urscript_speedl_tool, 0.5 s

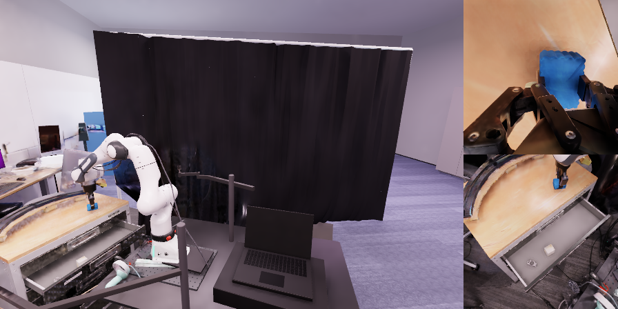R -957 713 1396, -1 100 0, 57 0 -82, 36. Camera 755, 0 24 97, 100 0 0

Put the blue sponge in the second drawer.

speedl(in_tool([0.004, 0.148, 0.001, 0.00, 0.00, 0.40]), a=5)
rq_move(255)
